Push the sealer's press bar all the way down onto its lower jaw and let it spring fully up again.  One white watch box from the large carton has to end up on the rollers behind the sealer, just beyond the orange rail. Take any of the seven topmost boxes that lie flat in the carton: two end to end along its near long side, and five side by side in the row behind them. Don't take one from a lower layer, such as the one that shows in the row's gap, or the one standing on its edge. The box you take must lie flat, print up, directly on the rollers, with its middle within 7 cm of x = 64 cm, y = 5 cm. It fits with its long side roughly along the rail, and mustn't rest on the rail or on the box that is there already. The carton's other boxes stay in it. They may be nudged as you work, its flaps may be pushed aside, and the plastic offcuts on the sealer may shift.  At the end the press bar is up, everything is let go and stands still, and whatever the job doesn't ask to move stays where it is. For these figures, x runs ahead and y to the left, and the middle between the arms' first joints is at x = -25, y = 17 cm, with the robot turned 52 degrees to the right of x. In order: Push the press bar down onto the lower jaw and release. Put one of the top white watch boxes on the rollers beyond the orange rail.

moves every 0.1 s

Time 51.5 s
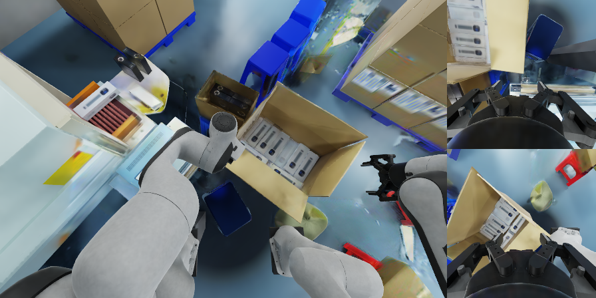C575 R632639265499600502500502400085e587566153 L507684299497600496441495419085e464557211

L564509525501499508500e545517535
L568509522503500509500e554521526
L569509519505500510500e558525517
L568509515507500510500e558527509
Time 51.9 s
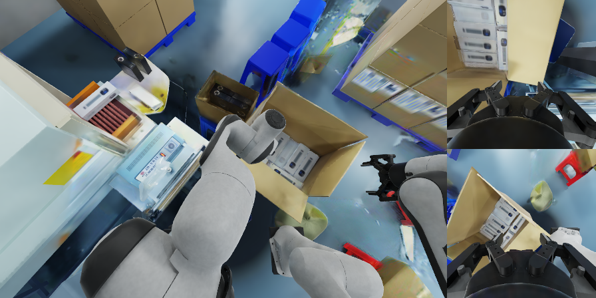C575 R632639265499600502500502400085e587566153 L536688307485599502442493419085e484566221

L566506509509501509500e554527499
L563503502510502508500e549526491
L556501498509502507500e542524488
L546500496508502506500e534522487
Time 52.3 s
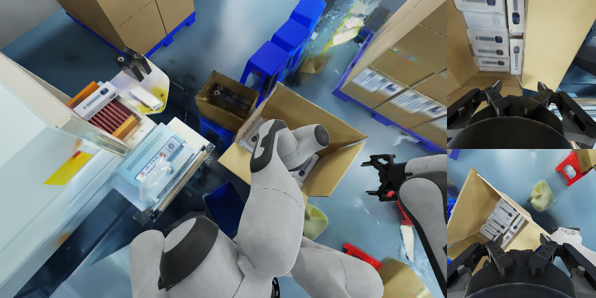C575 R632639265499600502500502400085e587566153 L562689306475596516439497421085e503576218

L534500497507502504500e524517489
L519499498505501502500e513509492
L505499500e504503497
L498499503
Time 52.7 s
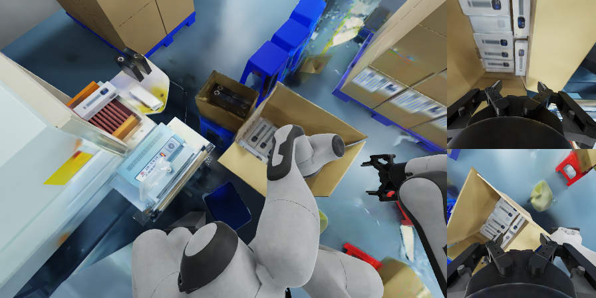C575 R632639265499600502500502400085e587566153 L569689305473594521438500421085e509580215

L498499502
hold
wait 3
L498514508499500501500
L496529516498500502500
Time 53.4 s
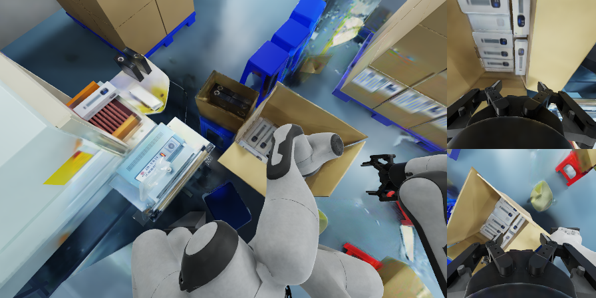C575 R632639265499600502500502400085e587566153 L568692307472594521438499421085e510582217

L494548526496500502500
L496555531496500502500
L497556528496500502500
L498556524497500502500
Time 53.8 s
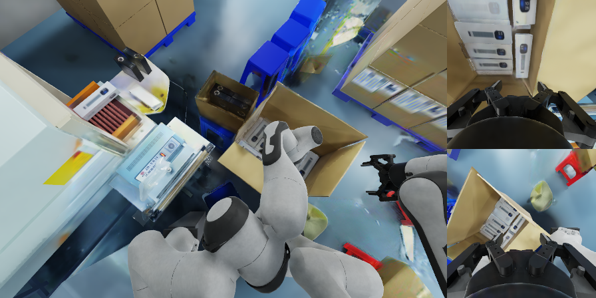C575 R632639265499600502500502400085e587566153 L565714318468594515439492421085e517598227

L500559513
L501561508
L501563502
L501562501
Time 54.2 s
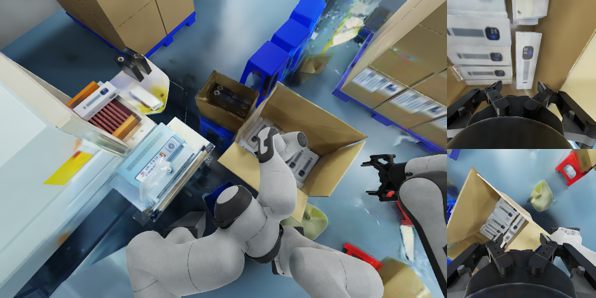C575 R632639265499600502500502400085e587566153 L564740320467593515439491422085e522615233

L502558501
L502554501
L502539501
L502526502
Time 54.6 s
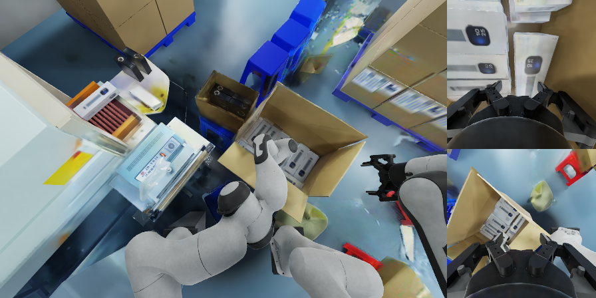C575 R632639265499600502500502400085e587566153 L564759320468593515438491422085e523630237

L502514502
L501511501
L505508506
L509506511
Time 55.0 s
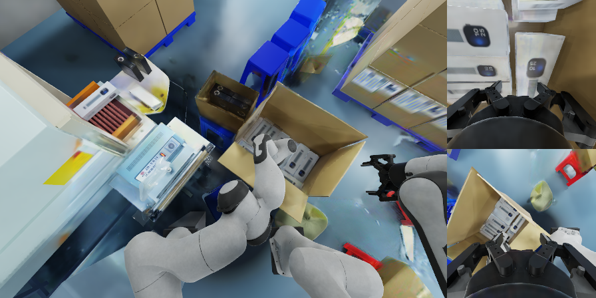C575 R632639265499600502500502400085e587566153 L564763321467593515439491422085e522635238

L512504514
L511503513
L511503513
L511504513
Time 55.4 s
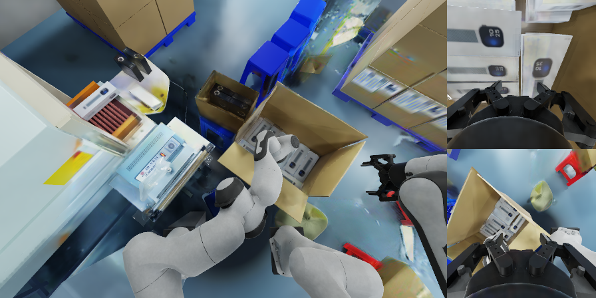C575 R632639265499600502500502400085e587566153 L569763326467593515439491422085e520643241

L510502512
L508499510
L504491501499500500500
L500484493497500502500
